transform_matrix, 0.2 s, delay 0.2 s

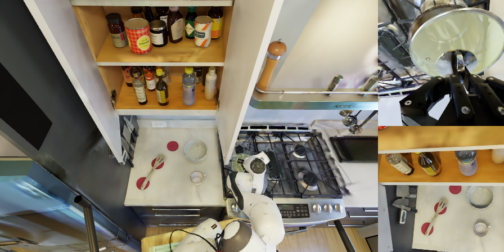R 390 -395 245, 45 -22 -87, 47 89 2, 14. Camera -122 61 1407, 59 -11 -80, -18 -98 0
matrix: -0.763 0.465 0.449 0.390 0.412 0.885 -0.217 -0.395 -0.498 0.020 -0.867 0.245; gripper: 0.014

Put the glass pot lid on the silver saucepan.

matrix: -0.787 0.450 0.422 0.400 0.398 0.893 -0.209 -0.416 -0.470 0.003 -0.882 0.256; gripper: 0.000
